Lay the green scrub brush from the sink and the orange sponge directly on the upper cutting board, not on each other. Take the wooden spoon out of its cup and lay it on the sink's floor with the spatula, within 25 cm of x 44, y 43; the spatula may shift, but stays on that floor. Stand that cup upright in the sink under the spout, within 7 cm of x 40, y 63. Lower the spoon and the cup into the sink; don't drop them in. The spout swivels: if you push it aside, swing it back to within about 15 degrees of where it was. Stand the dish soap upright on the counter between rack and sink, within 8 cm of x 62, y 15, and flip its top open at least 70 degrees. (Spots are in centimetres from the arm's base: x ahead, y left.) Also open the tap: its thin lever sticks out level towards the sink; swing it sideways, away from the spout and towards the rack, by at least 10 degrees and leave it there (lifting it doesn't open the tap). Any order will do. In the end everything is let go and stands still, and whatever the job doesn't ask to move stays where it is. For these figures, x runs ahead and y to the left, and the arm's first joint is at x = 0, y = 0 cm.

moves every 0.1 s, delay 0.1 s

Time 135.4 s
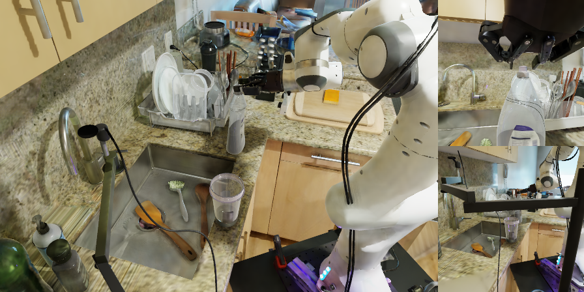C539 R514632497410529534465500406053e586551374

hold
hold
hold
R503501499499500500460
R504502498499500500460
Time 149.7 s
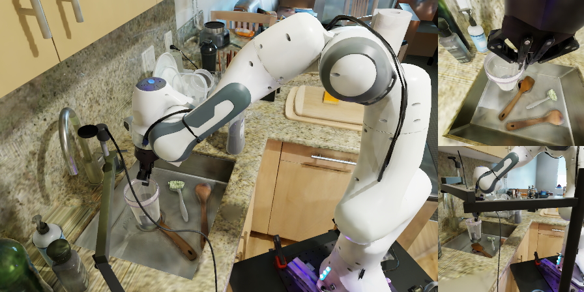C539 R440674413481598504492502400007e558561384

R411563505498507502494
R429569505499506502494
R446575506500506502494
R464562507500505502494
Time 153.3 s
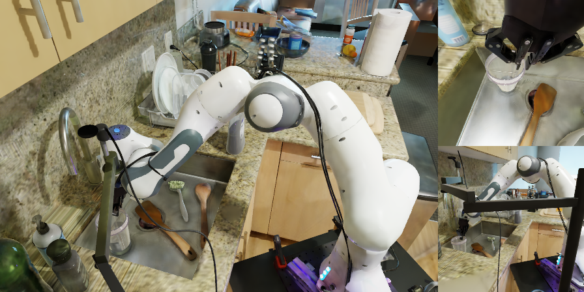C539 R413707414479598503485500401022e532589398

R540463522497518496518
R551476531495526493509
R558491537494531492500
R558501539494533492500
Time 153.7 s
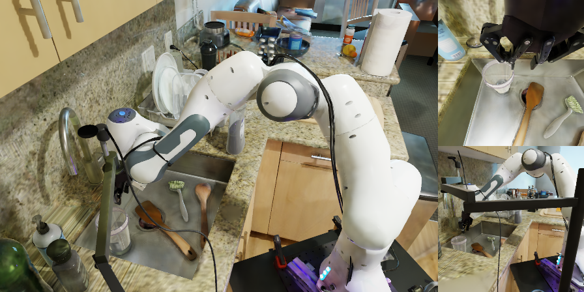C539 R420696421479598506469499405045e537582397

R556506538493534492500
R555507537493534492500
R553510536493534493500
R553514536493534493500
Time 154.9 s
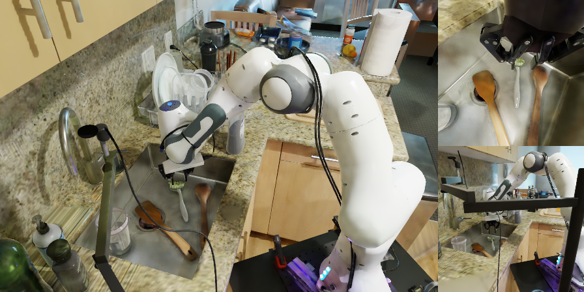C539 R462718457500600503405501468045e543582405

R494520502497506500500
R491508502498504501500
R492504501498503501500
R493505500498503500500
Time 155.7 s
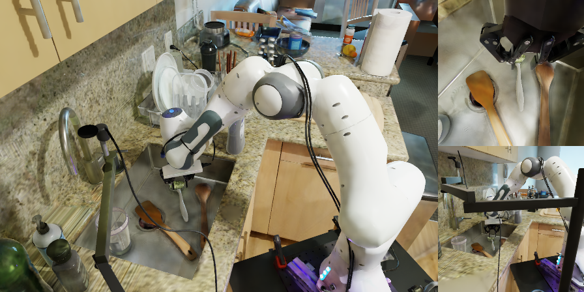C539 R461725458499600501403499475045e541588408

R503500501
R503498501
R502497500
R502498499
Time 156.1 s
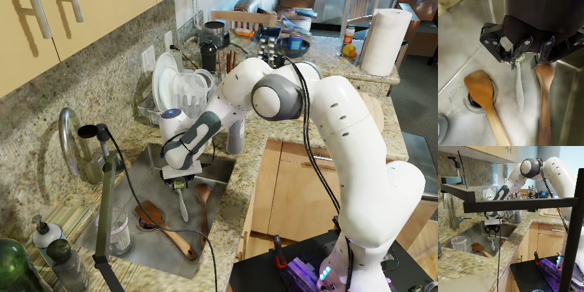C539 R461726458500600500403500475045e540589409

R502498499
R502498499
R502498499
R502498499
R501498499
R501498499
R501498499
R502498499
R502498499
R502499499
R502499499
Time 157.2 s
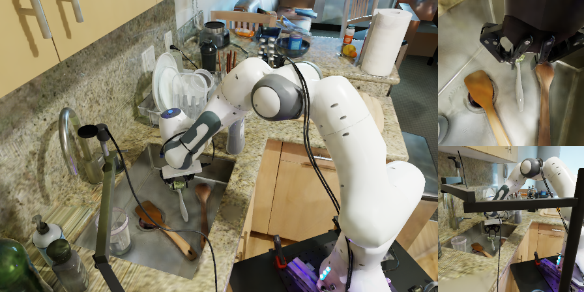C539 R461725458500600500403500475045e540589408

R502500499
R502500499
hold
hold
hold
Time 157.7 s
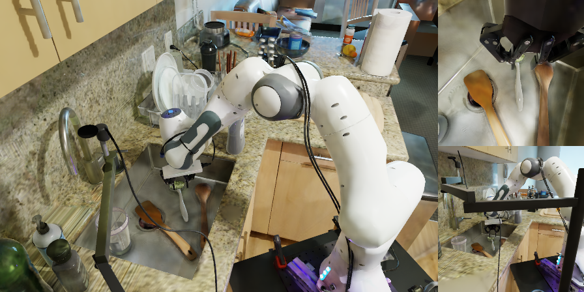C539 R461725458501600500403501475045e540588408

R499512500500499501495
R498525500500500501495
R497536500
R493544501
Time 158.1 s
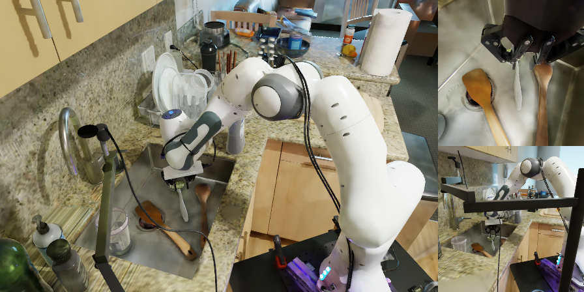C539 R463727457502600499403502475040e540589408

R491544502
R488540505
R487528507
R486519509502500503500
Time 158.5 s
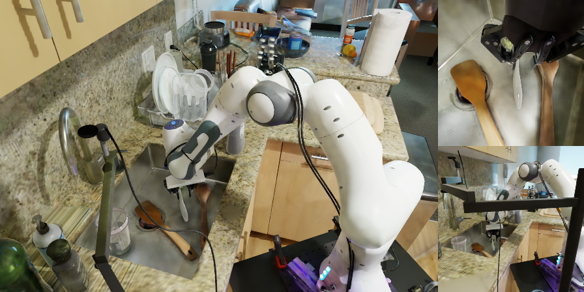C539 R464737455502600498403502475040e538593410

R486512509502500503500
R486509509502500502500
R487509508
R488509507
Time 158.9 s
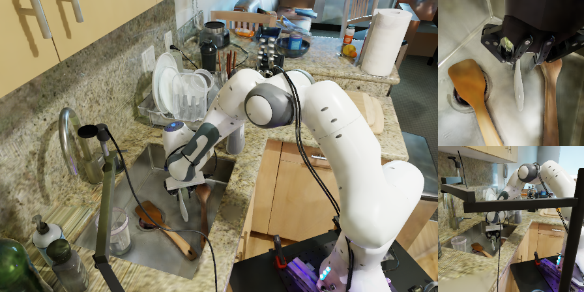C539 R464738456502600499403501475040e537595410

R490510506
R493508505
R496505504
R499502503
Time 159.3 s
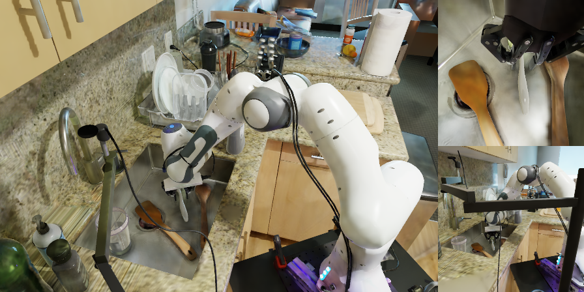C539 R461740457501600499403500475040e536598411

R501499502
R501497500
R502497500
R502497499
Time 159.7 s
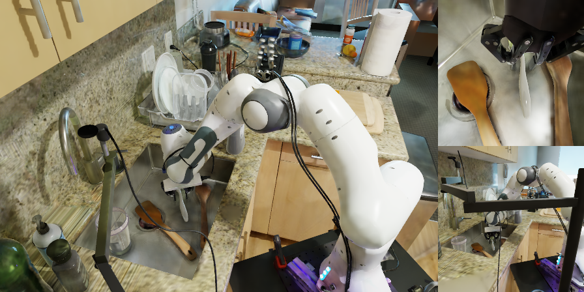C539 R460741458500600500403500475040e535599411

R502498499
R502498499
R502498499
R502498499
R502498499
R502498499
R502498499
R502498498
R502498498
R502498498
R502499498
R502499498
R502500499
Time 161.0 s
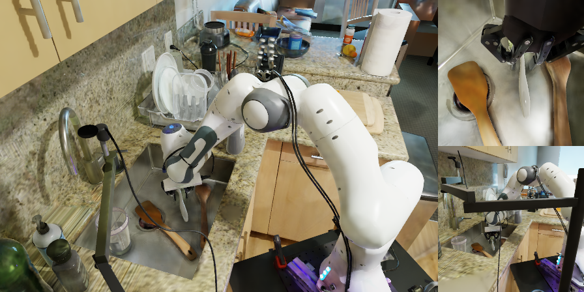C539 R461740458500600500403500475040e536598411

hold
hold
hold
hold
R500500500500500501461
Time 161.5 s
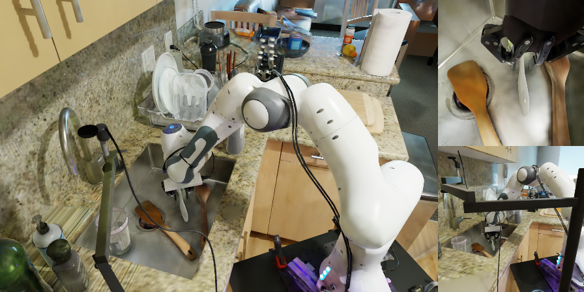C539 R461740458501600500403501475040e536598411

R499500500500500501461
R499500500500500501463
R498500500500499501473
R498500500500499501482
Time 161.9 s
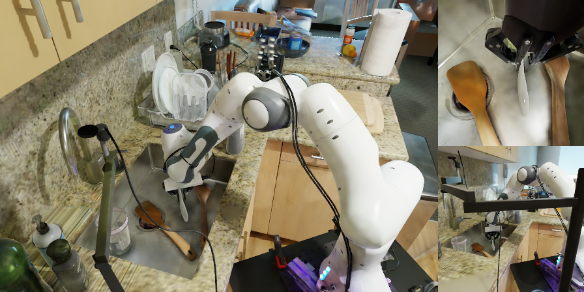C539 R461740458501600500403501475014e536598411

R499500499500499500491
R499500499500499500495
R499500499500499500495
R499500499499499500495
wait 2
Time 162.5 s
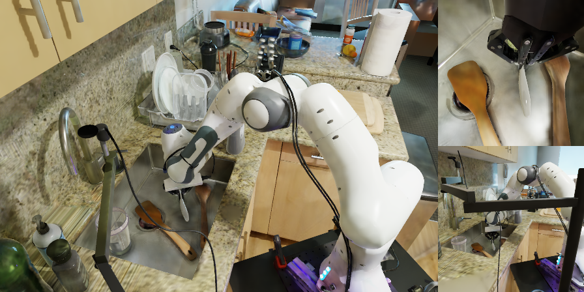C539 R461740458500600500403500475006e536598411

hold
hold
R495485503
R489470504
R480447507
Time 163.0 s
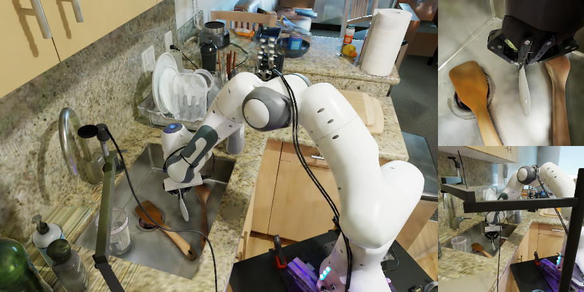C539 R460739458499600500403499475006e536597411

R473430510
R476417511
R481412511
R489412509
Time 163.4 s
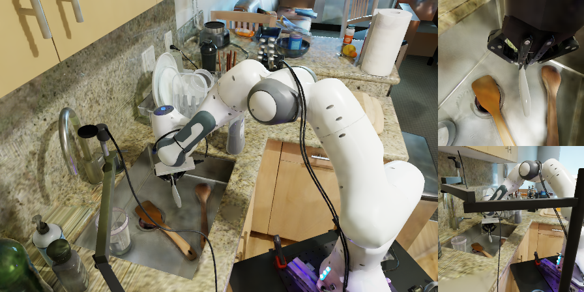C539 R453720461499600502403500474006e539590408

R494413508
R505417502
R514419497497500499495
R536435484497498498495
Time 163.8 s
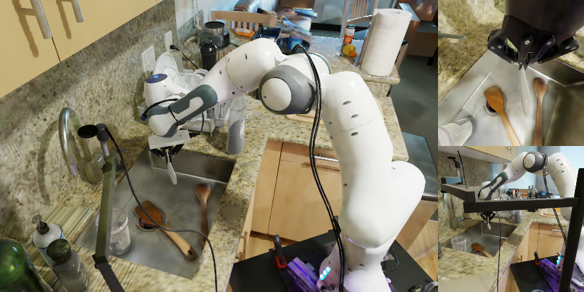C539 R452694465500600503403501474006e544580404

R555451472498497498495
R572471461498496497495
R583484454498496497495
R587490451498496498495
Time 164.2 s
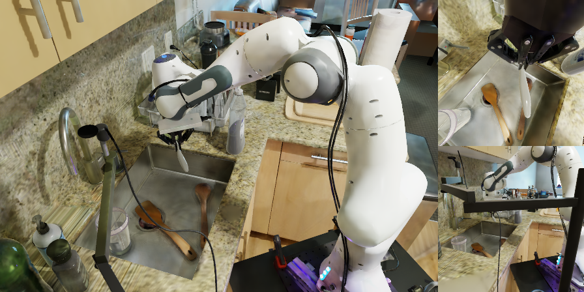C539 R465679461503600503405504470006e554568396

R587491452499496499495
R587491454500495500495
R586490457501495501495
R586489465501493502495
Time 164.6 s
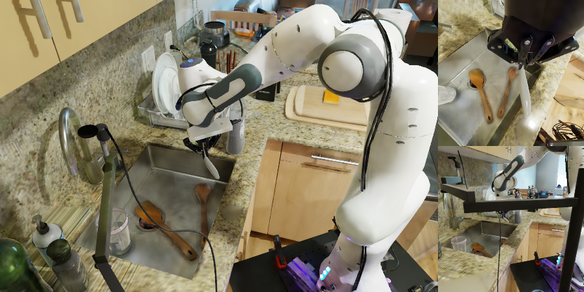C539 R490678450508600501407508465006e567557383

R586489473501492502495
R587489486501489502495
R586490496501487503495
R583491509501485504495
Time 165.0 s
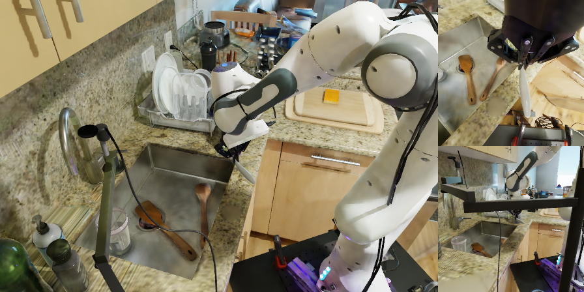C539 R517677443511599502411511456006e580551367

R580492518501483504495
R575493529501481504495
R572493538502479504495
R569494546502479503495
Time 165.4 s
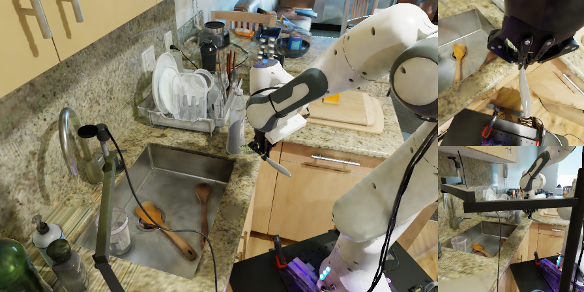C539 R542676448509600503420509441006e590550359

R566495551502480503495
R563497557502481502495
R560498563502482502495
R557499571502484501495
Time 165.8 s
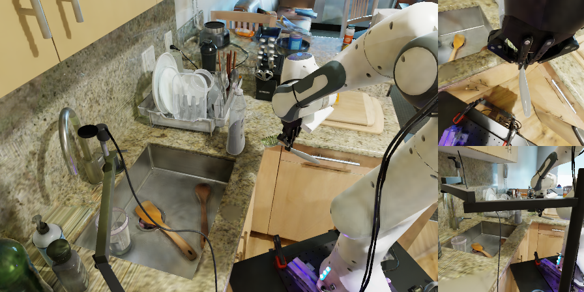C539 R564675460506600505433508426006e593550359

R554501577501486500495
R551502584501487499495
R548504588501489499495
R546505591501490500495
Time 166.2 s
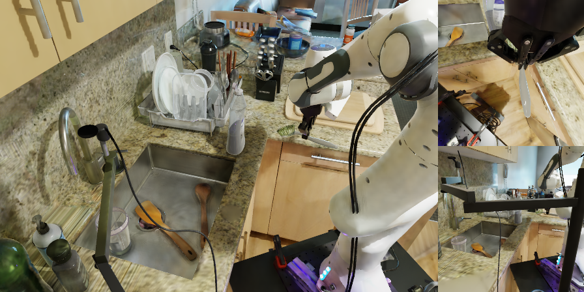C539 R581674477505600507445509417006e592551369

R545506593500491500495
R546507594500491500495
R546507594500491500495
R546507592500491500495
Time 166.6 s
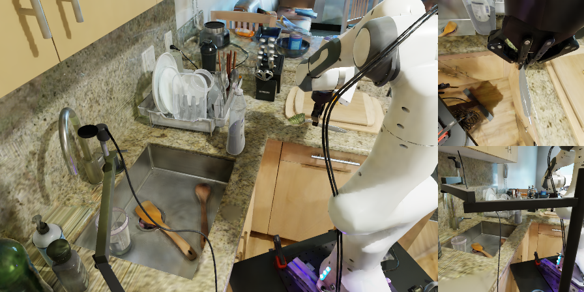C539 R596674499504599509453510412006e589555387

R546506591499490500495
R545505591499490500495
R544505592499490501495
R542508592499490501495
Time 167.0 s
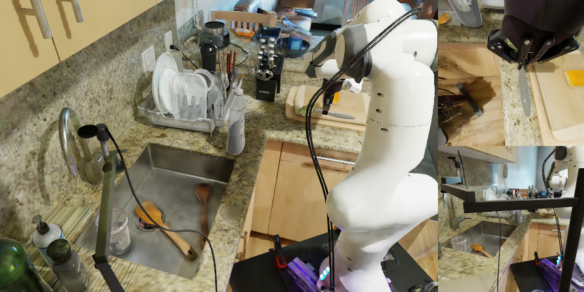C539 R611675520505599510462511408006e589563405

R541510593499491501495
R532528585499493502495
R522546579500495502495
R509549559500497502495
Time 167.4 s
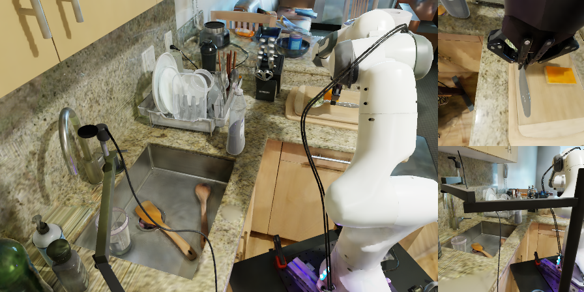C539 R625677540505599510469511405006e593577421

R500544542500498502495
R494531528
R492518521501499503495
R492507517501499503495
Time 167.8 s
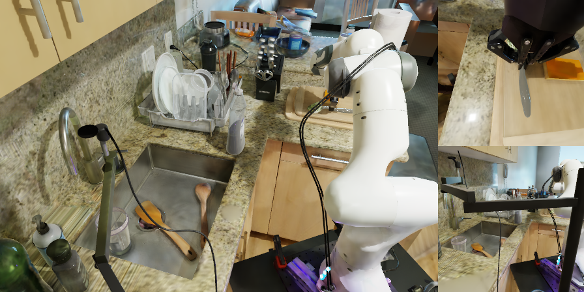C539 R628691549505600508471510405006e596591431

R493502514501499503495
R493501512501499503495
R493502511501499503495
R492502511501499503495
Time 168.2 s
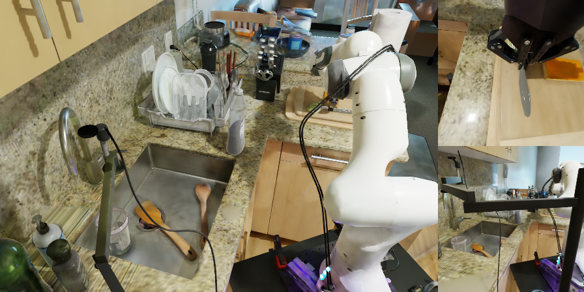C539 R628692550505599509471510405006e596592432

R492502511
R494501510
R496500509
R499499506
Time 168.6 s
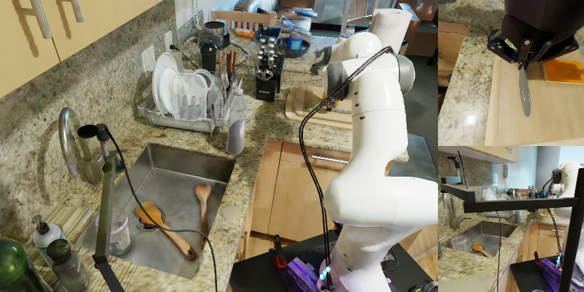C539 R626692551503600509472510405006e596594433

R500499504
hold
hold
hold
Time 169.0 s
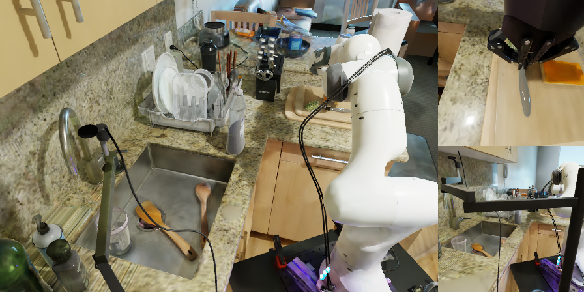C539 R626692553503599510472510405006e597595433

R500499498
R500499498
R500499498
R500499498
R499499498
R499499498
R499499498
R499499498
R500499498
R500499498
R500499498
R500499498
R499492497500500500540
R499486497500500500540
R498462491500500500540
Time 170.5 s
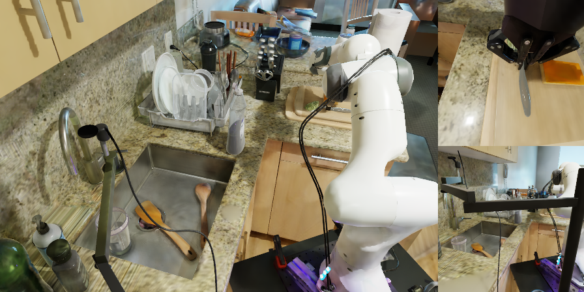C539 R626692553502599510472510405012e597595433

R497442485499500500540
R494432466499500500535
R492431449499500499526
R491437433498500498517
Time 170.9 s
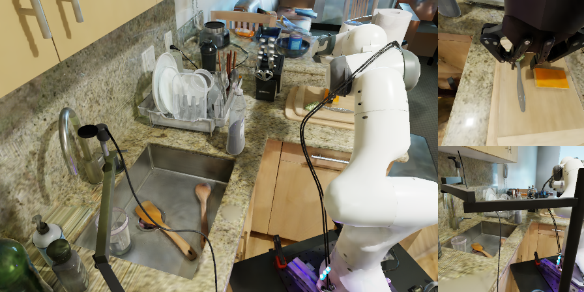C539 R625677551501599512471511405048e596587428

R489443423497500497508
R492463437497500497500
R496481455498501498500
R500496473499502498500
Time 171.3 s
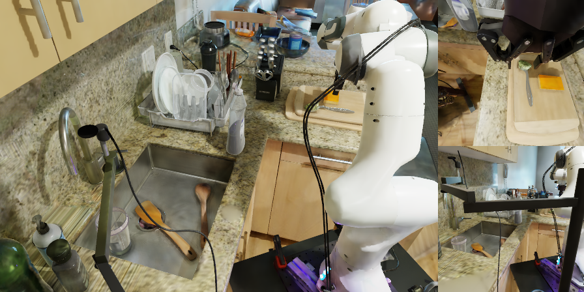C539 R621659536500599511473511404061e594570414

R505505486499502497500
R507507494499502496500
R507505499500502496500
R506502502501502496500
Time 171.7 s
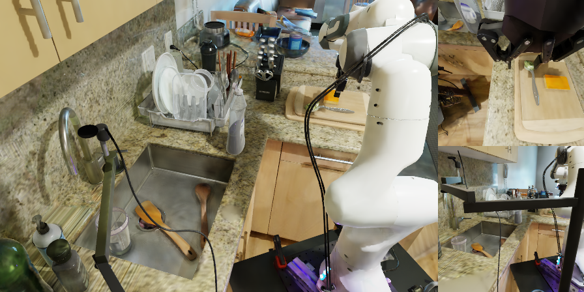C539 R621659530500600509473508404061e594566410

R504500504501502497500
R502499504
R501499503
R501500502
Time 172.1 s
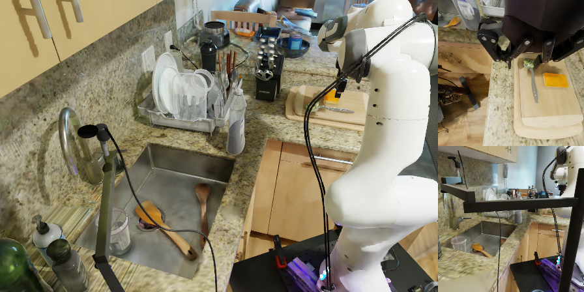C539 R622659530503600509472510405061e593566410

R501500502
hold
hold
hold
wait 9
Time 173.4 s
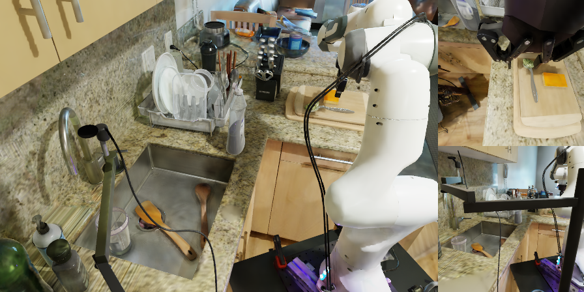C539 R622659530503599510471510405061e593566410

hold
hold
hold
hold
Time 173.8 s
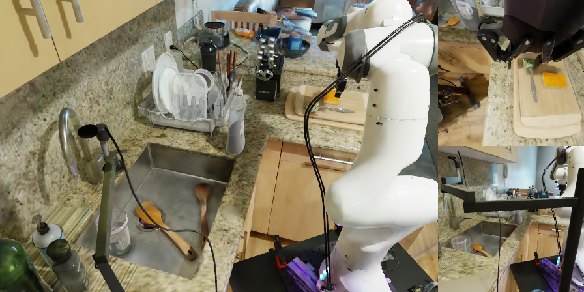C539 R622659531503599510471510405061e593567410

done
